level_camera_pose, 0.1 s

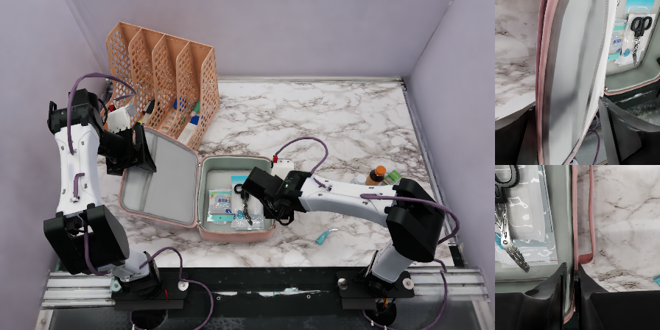R 81 892 365, -1 90 44, 100 1 -1, 7. L -264 755 423, 38 89 27, 91 -41 5, 60. Camera 968, 1 87 50, 100 -1 0
R520723341499590544600501499007 L434689356538589527591459505060

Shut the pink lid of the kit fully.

R522724341502591542600500497000 L438682357525592531594470516056
